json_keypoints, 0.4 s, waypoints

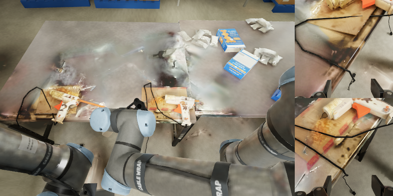R 344 7 749, 32 -43 -84, -82 -57 -2, 65. L 373 750 752, 32 -43 -84, -83 -55 -3, 65. Camera 70 6 1423, 51 -2 -86, -3 -100 1
{"right": {"points": [305.6, 58.5, 850.6, 379.2, 31.1, 750.4, 309.3, -17.4, 748.5]}, "left": {"points": [334.9, 801.5, 853.1, 337.9, 726.5, 750.3, 408.4, 773.1, 753.2]}}

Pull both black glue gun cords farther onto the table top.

{"right": {"points": [214.5, 49.4, 685.4, 315.3, 50.2, 607.6, 278.6, -26.9, 606.1]}, "left": {"points": [238.5, 812.4, 669.5, 300.0, 726.0, 599.2, 344.8, 797.5, 601.1]}}
